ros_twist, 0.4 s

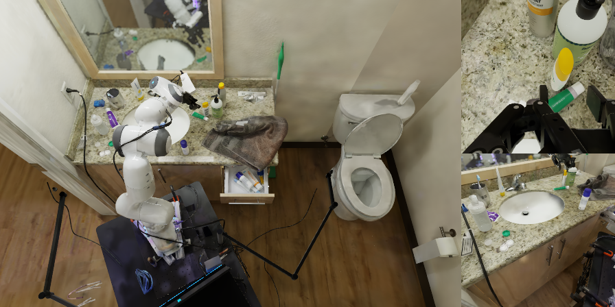R 456 518 137, 57 -1 -82, -2 -100 0, 46. Camera 160 -505 1518, 21 41 -89, 89 -45 0

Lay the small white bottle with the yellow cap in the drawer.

twist: {linear: {x: 0.057, y: -0.006, z: -0.088}, angular: {x: 0.00, y: 0.00, z: 0.00}}
gripper: {position: 0.046}
